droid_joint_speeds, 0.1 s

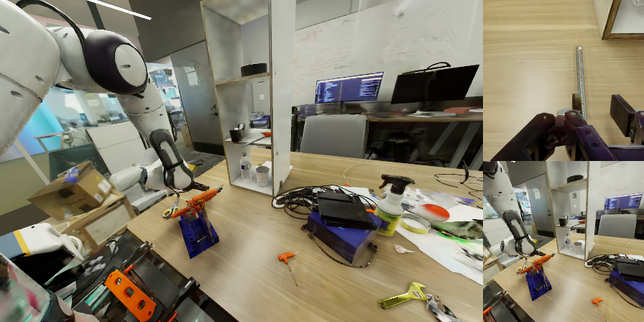R joints 14 44 14 -117 -139 141 -27, 592 256 78, 78 -1 -63, 0 -100 1, 30. Camera 146 -367 552, 72 55 -42, 56 -82 -10

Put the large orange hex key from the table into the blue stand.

[-0.02, 0.31, 0.00, 0.26, -0.09, -0.04, 0.02, 0.63]
